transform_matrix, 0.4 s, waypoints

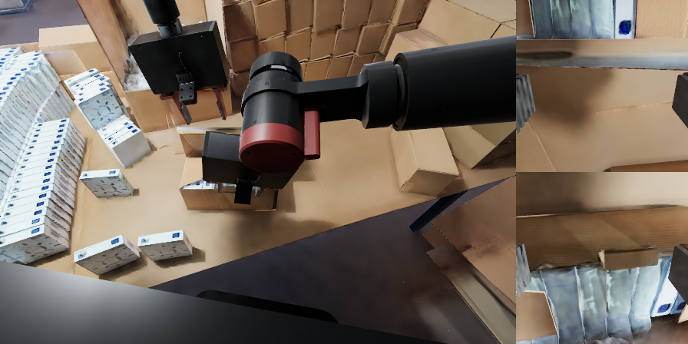R 375 88 125, 18 21 -96, -16 97 18, 70. L 487 179 210, -3 -19 -98, -15 97 -18, 69. Base. Head 10 52. Camera 105 9 539, 61 9 -79, 16 -99 1
right matrix: -0.970 -0.159 0.184 0.375 -0.119 0.970 0.211 0.088 -0.212 0.183 -0.960 0.125; gripper: 0.070
left matrix: -0.988 -0.152 -0.033 0.487 -0.143 0.972 -0.189 0.179 0.061 -0.182 -0.981 0.210; gripper: 0.069
base: 0.000 0.000 0.000
head: 0.173 0.908

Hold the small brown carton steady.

right matrix: -0.971 -0.152 0.186 0.369 -0.112 0.972 0.208 0.097 -0.212 0.181 -0.960 0.118
left matrix: -0.986 -0.157 -0.052 0.493 -0.144 0.971 -0.191 0.175 0.080 -0.181 -0.980 0.204; gripper: 0.070
head: 0.173 0.906
